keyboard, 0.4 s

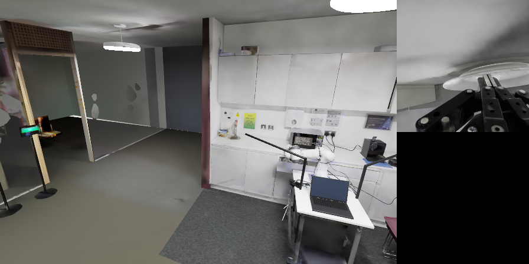R 1444 1329 2691, 52 50 69, -74 -14 65, 0. Camera 1160, 0 30 95, 100 0 0

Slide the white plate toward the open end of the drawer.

> a1 s15 k3 q1 j1
